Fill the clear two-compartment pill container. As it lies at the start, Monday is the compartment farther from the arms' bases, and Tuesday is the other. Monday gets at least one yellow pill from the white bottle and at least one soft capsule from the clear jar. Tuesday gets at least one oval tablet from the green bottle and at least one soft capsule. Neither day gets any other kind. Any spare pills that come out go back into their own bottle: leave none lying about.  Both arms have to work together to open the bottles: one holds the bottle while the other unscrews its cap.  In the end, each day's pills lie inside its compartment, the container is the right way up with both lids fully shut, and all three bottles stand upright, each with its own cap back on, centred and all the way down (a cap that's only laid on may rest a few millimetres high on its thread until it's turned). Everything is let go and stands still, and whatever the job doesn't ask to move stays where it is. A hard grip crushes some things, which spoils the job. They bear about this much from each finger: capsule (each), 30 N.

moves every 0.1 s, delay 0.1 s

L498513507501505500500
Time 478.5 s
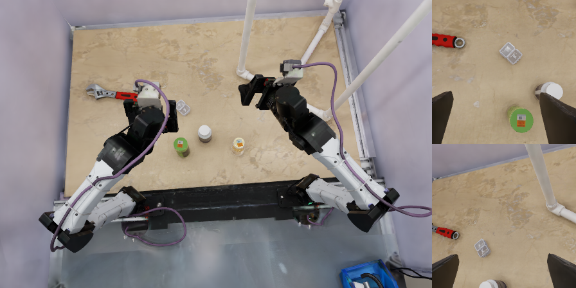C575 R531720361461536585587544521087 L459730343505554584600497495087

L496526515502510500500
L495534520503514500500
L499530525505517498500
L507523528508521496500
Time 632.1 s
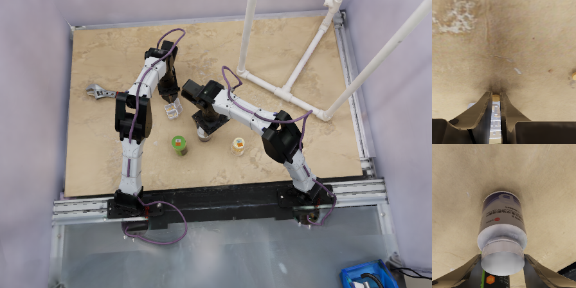C575 R493784345498600500564501423038 L458800381500600497598501521008

R501502498 L499466500
R501502498 L502474488497501499500
R501502498 L502482478496502499500
R501502498 L502488474496502498500
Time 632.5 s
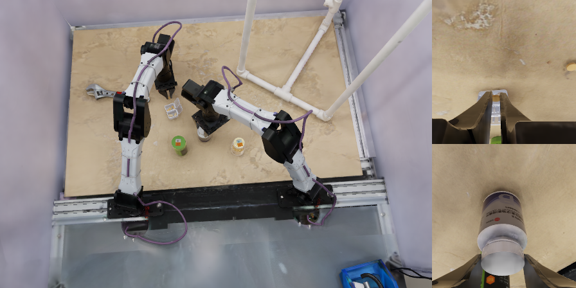C575 R493784345498600500564501423038 L456795382499600498597502522008

R501502498 L503486475498502498500
R501502498 L505481485502502497500
R501502498 L507480490504502496500
R501502498 L507482491504502496500
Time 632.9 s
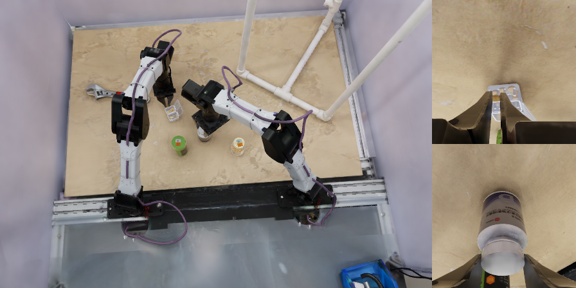C575 R493784345498600500564501423038 L455795376497600493597504522008

R501502498 L507485490503502496500
R501502499 L508486490503502496500
R501502499 L508486493503502496500
R501502498 L508487495503502497500
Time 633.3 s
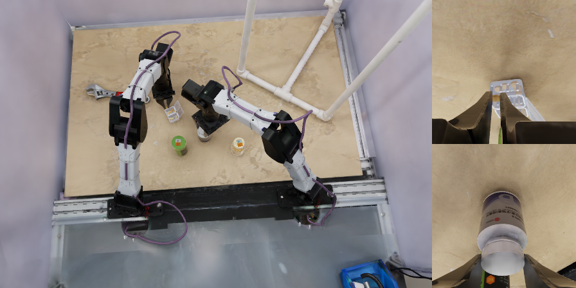C575 R493784345498600500564501423038 L454795373497600494597504522008

R501502498 L509487497502502497500
R501502498 L509486497502502497500
R501502498 L509486497502502497500
R501502498 L509487497502502497500
R501502498 L507487498502501497500
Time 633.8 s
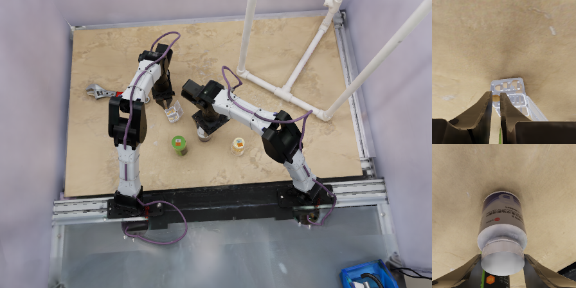C575 R493784345498600500564501423038 L454794373498600495597503522008

R501502498 L507490497501501497500
R501502498 L506495497
R501502499 L504500496
R501502499 L503502496
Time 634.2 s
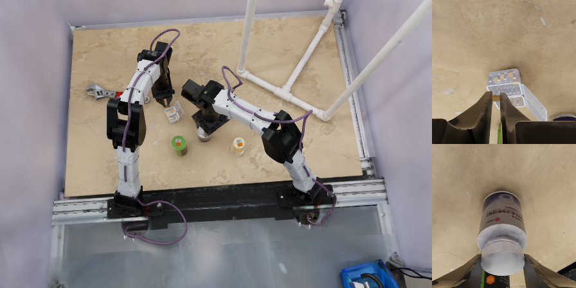C575 R493784345498600500564501423038 L455791373499600498598501521008

R501502498 L501502497
R501502498 L500502497
R501502498 L500502498
R501502498 L500503499
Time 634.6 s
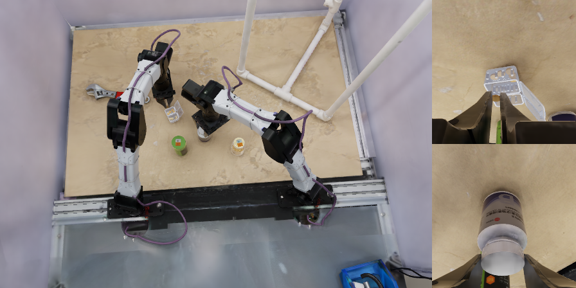C575 R493784345498600500564501423038 L456791373500600497598501521008

R501502498 L499503499
R501502498 L499503500
R501502498 L499503500
R501502498 L500502500
R501502499 L500502500
R501502499 L500502500
R501502498 L500502500
R501502498 L500502500
R501502498
R501502498 L501504498
R501502498 L502505496
R501502498 L503507494
R501502498 L503506498
R501502498 L503505502503499499500
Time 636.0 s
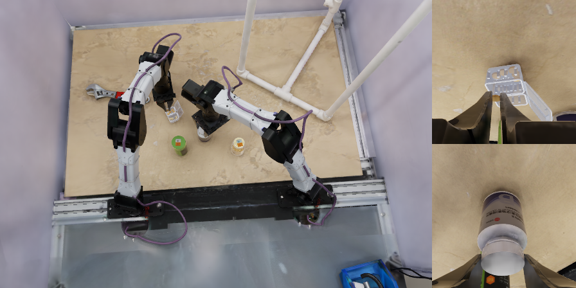C575 R493784345498600500564501423038 L456793370499600493598502520008

R501502498 L503501506504499499500
R501502498 L503498507505499499500
R501502498 L502496507505499499500
R501502499 L502496507504499499500
